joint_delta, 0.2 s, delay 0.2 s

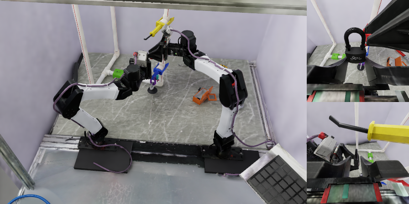R joints 36 93 81 11 -47 -1, 314 72 358, 13 99 -1, 99 -13 1, 33. L joints -49 66 39 27 -41 0, 319 103 269, 99 -15 0, -15 -99 0, 53. Camera -740 -45 1165, 67 7 -74, 9 -100 -1

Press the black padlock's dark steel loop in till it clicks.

R515523525494521504499 L500500500500500500458
